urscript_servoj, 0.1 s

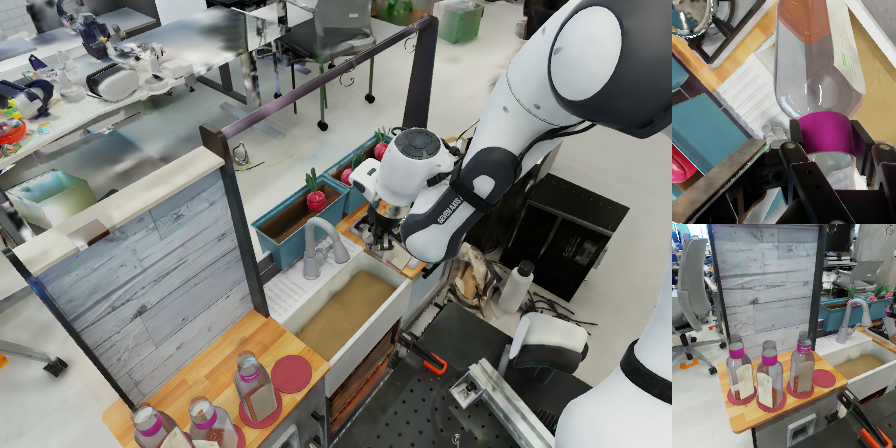R joints -47 33 15 -126 -51 175 -33, 546 -257 200, 30 -13 -95, -70 65 -31, 39. Camera 153 295 919, 48 -52 -71, -74 -68 0
servoj([-0.8201, 0.5695, 0.2631, -2.1965, -0.8914, 3.0488, -0.5802])
rq_move(143)

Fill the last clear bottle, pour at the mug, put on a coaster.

servoj([-0.8915, 0.5665, 0.3331, -2.2562, -0.8395, 3.0698, -0.6022])
rq_move(255)
